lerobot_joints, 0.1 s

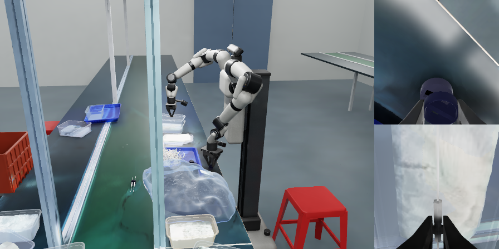R joints -66 74 -79 -94 -57 -53 -31, 330 -351 114, 0 0 -100, 19 98 0, 7. L joints -60 87 -112 -129 -48 9 -40, 155 243 30, 1 0 -100, -70 71 -1, 24. Camera 449 1797 833, -10 -93 -34, -99 10 0
{"right_j1.pos": -65.7, "right_j2.pos": 74.4, "right_j3.pos": -78.6, "right_j4.pos": -94.0, "right_j5.pos": -57.3, "right_j6.pos": -53.5, "right_j7.pos": -31.2, "right_grip.pos": 8, "left_j1.pos": -60.3, "left_j2.pos": 87.3, "left_j3.pos": -112.2, "left_j4.pos": -129.5, "left_j5.pos": -48.5, "left_j6.pos": 8.9, "left_j7.pos": -40.2, "left_grip.pos": 26}

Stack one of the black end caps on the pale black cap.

{"right_j1.pos": -61.3, "right_j2.pos": 71.1, "right_j3.pos": -77.9, "right_j4.pos": -91.0, "right_j5.pos": -61.9, "right_j6.pos": -51.3, "right_j7.pos": -28.4, "right_grip.pos": 2, "left_j1.pos": -59.6, "left_j2.pos": 86.4, "left_j3.pos": -112.2, "left_j4.pos": -129.1, "left_j5.pos": -48.8, "left_j6.pos": 9.9, "left_j7.pos": -39.8, "left_grip.pos": 19}
